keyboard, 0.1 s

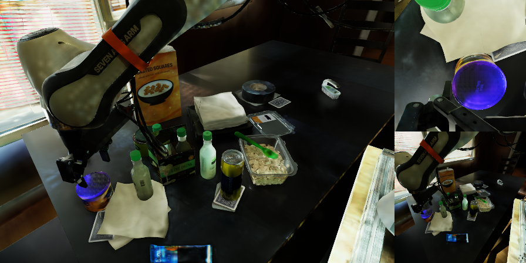R -278 438 420, -1 100 1, -31 1 -95, 88. Camera 560, -2 60 80, 100 4 0

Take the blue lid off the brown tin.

> x1
